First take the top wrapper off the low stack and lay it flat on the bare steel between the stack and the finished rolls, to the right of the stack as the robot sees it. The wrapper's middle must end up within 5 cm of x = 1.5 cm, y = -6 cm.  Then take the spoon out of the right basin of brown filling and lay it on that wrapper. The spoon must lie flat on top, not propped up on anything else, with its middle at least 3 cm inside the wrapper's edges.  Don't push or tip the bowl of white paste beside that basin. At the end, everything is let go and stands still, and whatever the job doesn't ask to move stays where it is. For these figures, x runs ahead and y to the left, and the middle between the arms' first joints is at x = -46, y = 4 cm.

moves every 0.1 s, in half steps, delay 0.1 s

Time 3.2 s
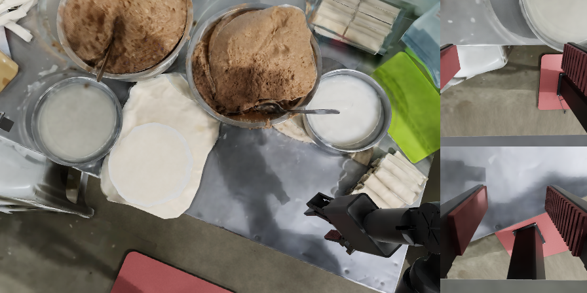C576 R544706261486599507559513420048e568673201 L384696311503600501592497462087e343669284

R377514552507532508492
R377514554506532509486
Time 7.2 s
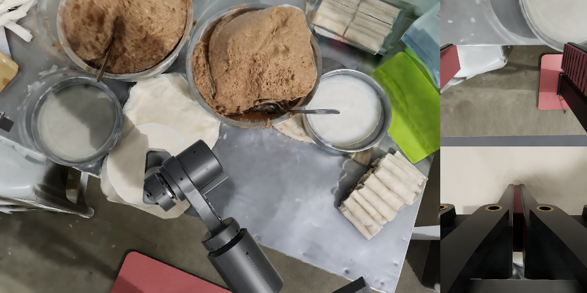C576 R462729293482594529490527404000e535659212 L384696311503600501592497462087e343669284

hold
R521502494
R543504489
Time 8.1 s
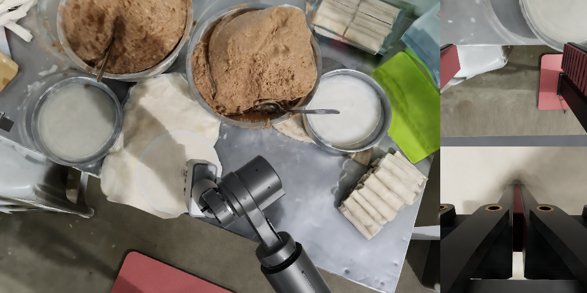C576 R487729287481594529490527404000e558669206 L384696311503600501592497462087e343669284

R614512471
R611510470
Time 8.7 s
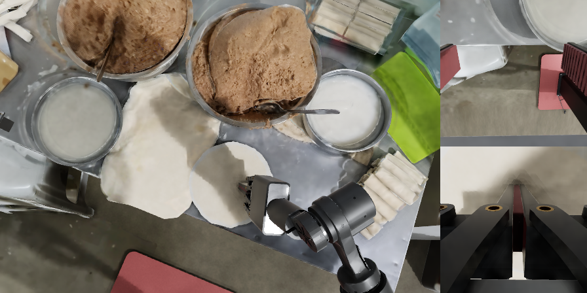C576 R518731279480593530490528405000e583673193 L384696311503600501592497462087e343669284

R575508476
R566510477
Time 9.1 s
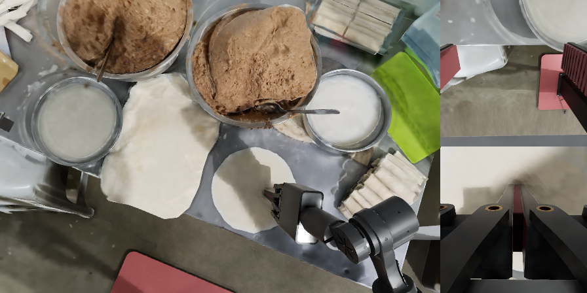C576 R530731276480593530489528405000e590673187 L384696311503600500592497462087e343669284

R503504497
R504504498
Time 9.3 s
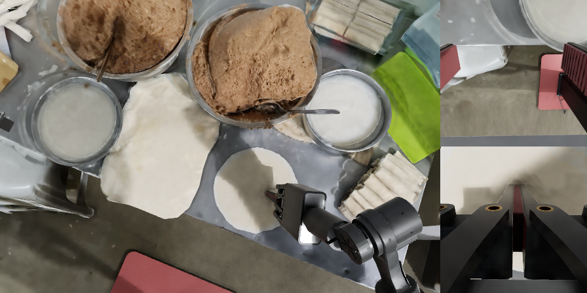C576 R530731276481593530489528405000e591673187 L384696311503600500592497462087e343669284

R504504498
R503504497
R503502497
R504504498
R504478498502500495514
R504452498505500491507
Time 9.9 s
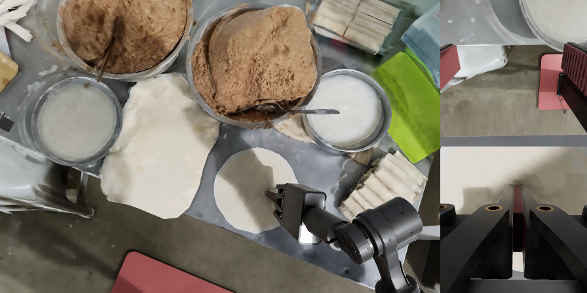C576 R531731275483594529489527404000e591672188 L384696311503600500592497462087e343669284

R507422506515500479518
R508396519524502469512
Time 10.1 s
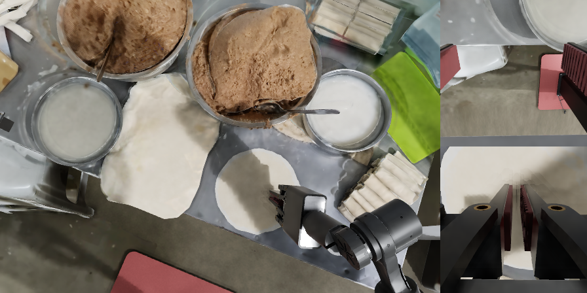C576 R533724275489594533491532406009e590670191 L384696311503600500592497462087e343669284

R515400533532502461517
R518408544534500456510
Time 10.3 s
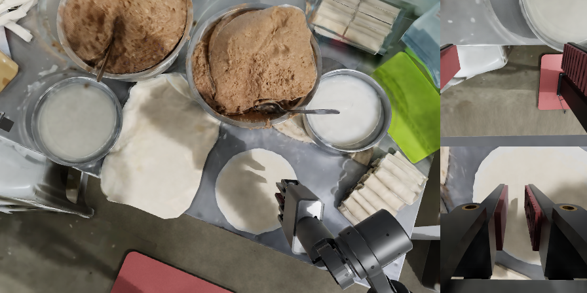C576 R535713278503590543495543410019e588667196 L384696311503600500592497462087e343669284

R525414557535500453512
R527418560536502455508
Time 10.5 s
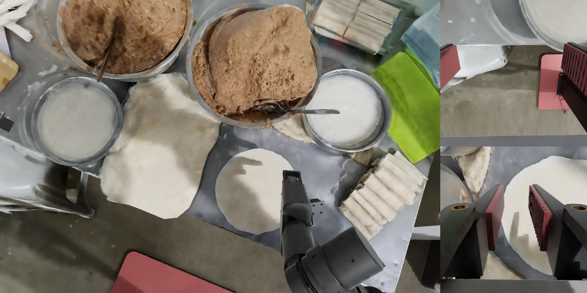C576 R538704284518582554504554416025e585664202 L384696311503600500592497462087e343669284

R529420562534502456511
R529420562533502454508e476458547
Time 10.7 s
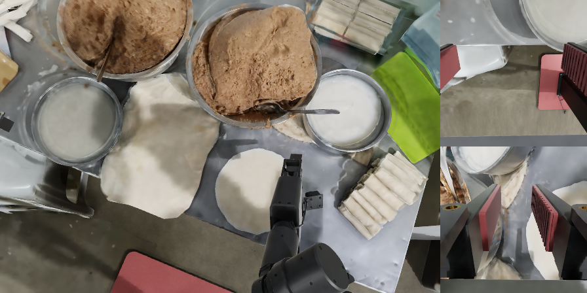C576 R541696290531571564512563424031e582660207 L384696311503600500592497462087e343669284

R525432550530502462509e483460537
R518446540523502471506
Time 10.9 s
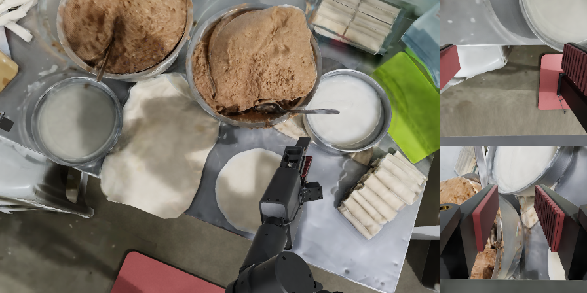C576 R544689296541558571522569431036e580657210 L384696311503600500592497462087e343669284

R509470522511500485500
R500492506
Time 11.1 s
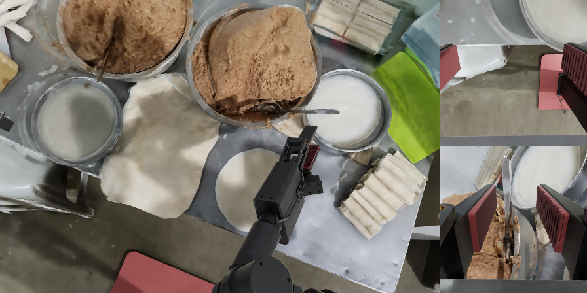C576 R546685299545551573526571434038e580655212 L384696311503600500592497462087e343669284

hold
hold
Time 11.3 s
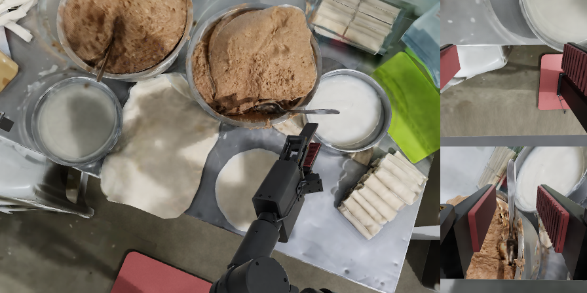C576 R545685299545551573526571434038e579655212 L384696311503600500592497462087e343669284

R504510516
R510518530
R515524542501502502495
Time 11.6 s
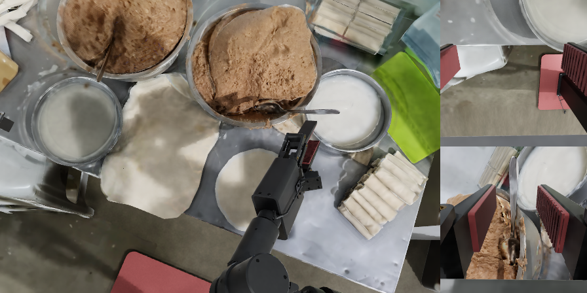C576 R546686302545551574526571435038e580655212 L384696311503600500592497462087e343669284

R518528549501502502495
R518526540500502500495
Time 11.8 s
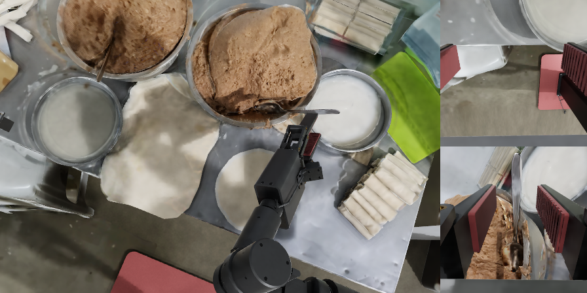C576 R547689307545551573526571435034e580655212 L384696311503600500592497462087e343669284

R517522532
R516518528
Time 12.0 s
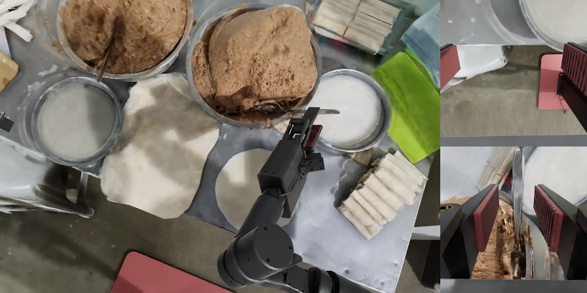C576 R549692310545551573526571435033e580656212 L384696311503600500592497462087e343669284

R516518528
R510512515
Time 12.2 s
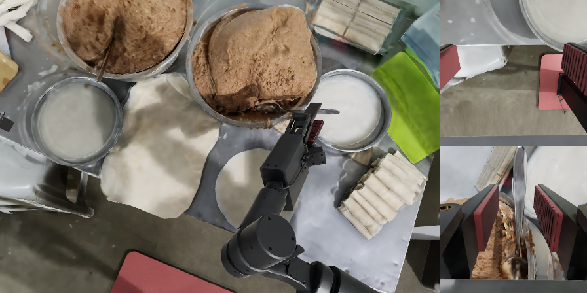C576 R550693313545551573526571435033e580656212 L384696311503600500592497462087e343669284

R503504503
hold
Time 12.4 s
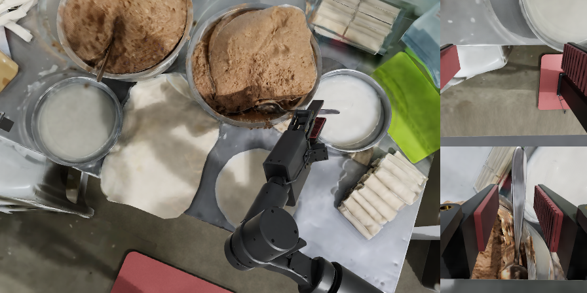C576 R551694314546551573525571434033e580656211 L384696311503600500592497462087e343669284

hold
R501500502501500502495
R500500500501500502495
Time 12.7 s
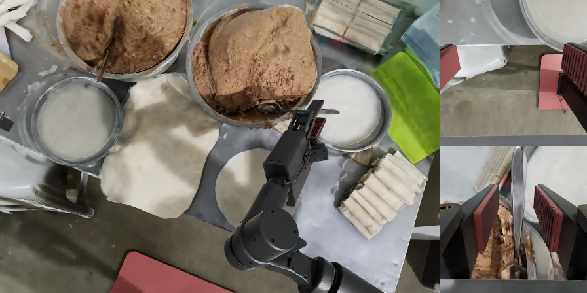C576 R551694314546551573525571435032e580656211 L384696311503600500592497462087e343669284

R500500500500500500490
R500500500500500500490
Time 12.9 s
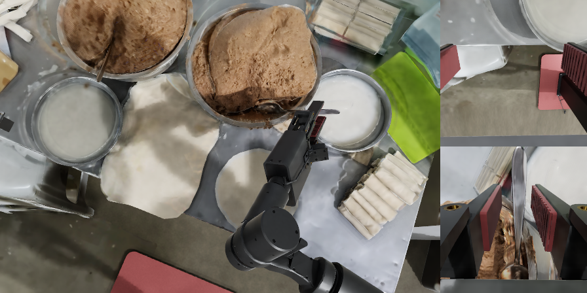C576 R551694314545551573525571435026e581656211 L384696311503600500592497462087e343669284

R500500500500500500490
R500500500500500500490
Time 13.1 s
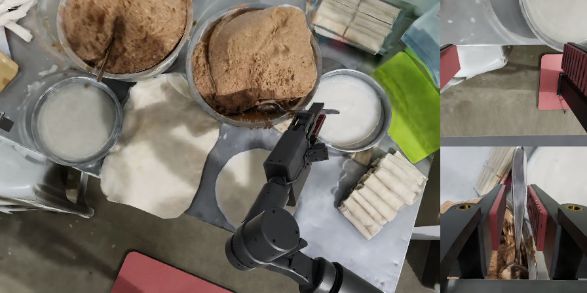C576 R551694314545551573525571435017e581656211 L384696311503600500592497462087e343669284

R500500500500500500492
R500500500500500500494
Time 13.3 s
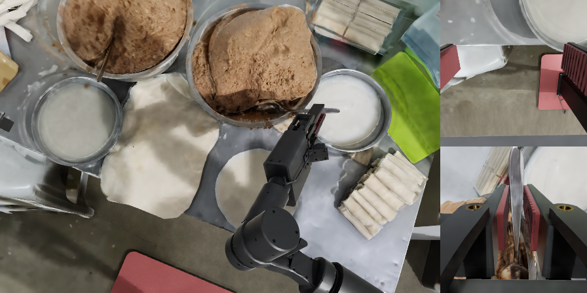C576 R551694314545551573525571435012e581656211 L384696311503600500592497462087e343669284

R500500500500500500494
R500500500500500500495
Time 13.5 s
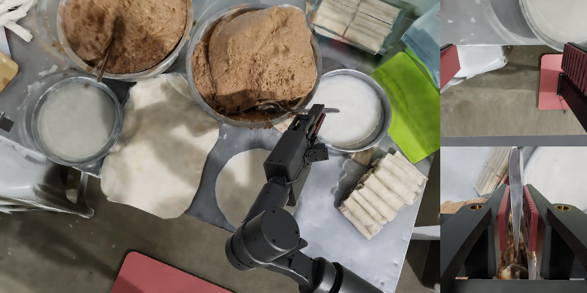C576 R551694314545551573525571435012e581656211 L384696311503600500592497462087e343669284

R500500500500500500495
R500500500500500500505
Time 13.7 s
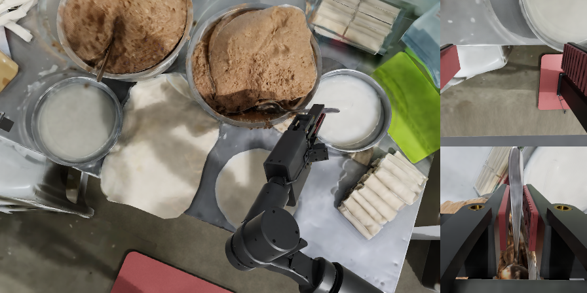C576 R551694314545551573525571435012e581656211 L384696311503600500592497462087e343669284

hold
hold
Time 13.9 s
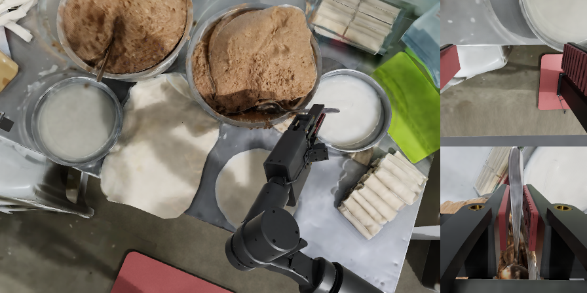C576 R551694314545551573525571435012e581656211 L384696311503600500592497462087e343669284

hold
R500474500
R501448497
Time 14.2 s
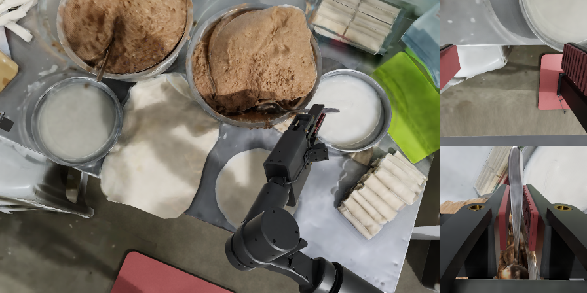C576 R551693313545552573525571434012e581655212 L384696311503600500592497462087e343669284

R500430496
R500424494499500503500
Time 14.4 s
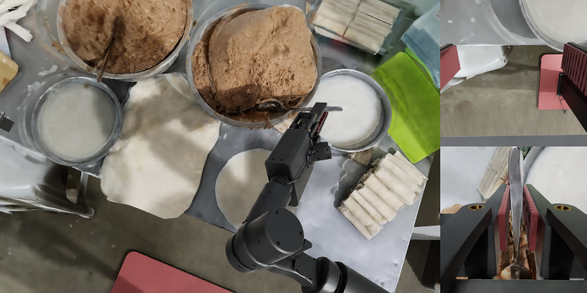C576 R551686313546551573525571434012e581652214 L384696311503600500592497462087e343669284

R489430472484504515500
R480436452473508528500
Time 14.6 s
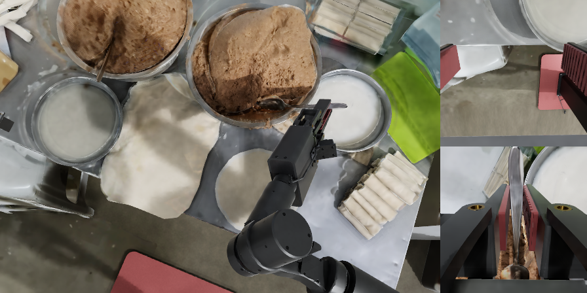C576 R551679310544557569521568430012e581649216 L384696311503600500592497462087e343669284

R468476427466510538500
R461512410460510540500
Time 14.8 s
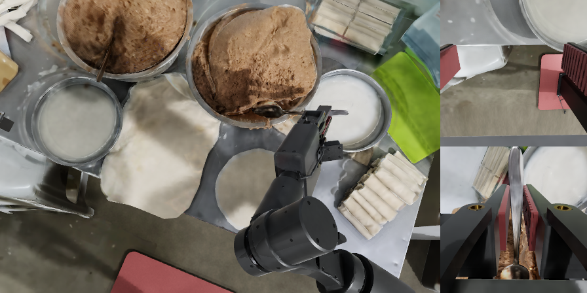C576 R548675303538570560509562422012e579646219 L384696311503600500592497462087e343669284

R460536402458510541500
R458548396456512541500
